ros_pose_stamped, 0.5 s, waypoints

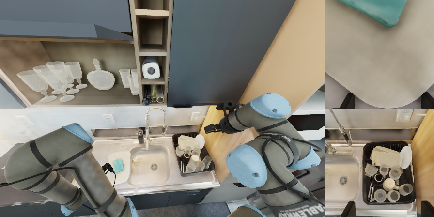R 374 -309 721, 46 1 -89, 2 -100 0, 88. L 370 419 125, 0 -1 -100, -68 -74 0, 88. Camera 27 9 1157, 79 -8 -61, -8 -100 3
right_pose: {position: {x: 0.3743, y: -0.3094, z: 0.7210}, orientation: {x: -0.971, y: -0.011, z: -0.238, w: 0.005}}
right_gripper: {position: 0.0876}
left_pose: {position: {x: 0.3701, y: 0.4193, z: 0.1247}, orientation: {x: 0.932, y: -0.363, z: 0.002, w: 0.002}}
left_gripper: {position: 0.0876}

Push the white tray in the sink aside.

left_pose: {position: {x: 0.3603, y: 0.3897, z: 0.1254}, orientation: {x: 0.970, y: -0.244, z: 0.000, w: 0.003}}
